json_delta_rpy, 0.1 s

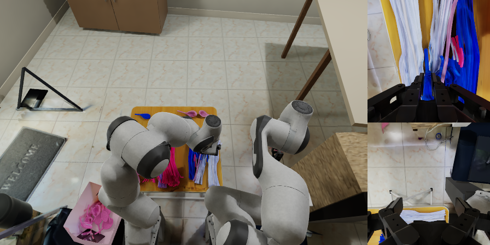R 249 -389 307, -1 2 -100, -100 2 1, 85. L 340 -128 98, 3 -1 -100, 13 99 0, 12. Camera -198 -19 1247, 53 2 -85, 2 -100 -1

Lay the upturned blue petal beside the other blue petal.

{"left": {"position": {"x": 0.1, "y": -0.3, "z": -0.8}, "rotation": {"roll": 0.1, "pitch": 0.1, "yaw": 0.0}, "grip": 0.01}}
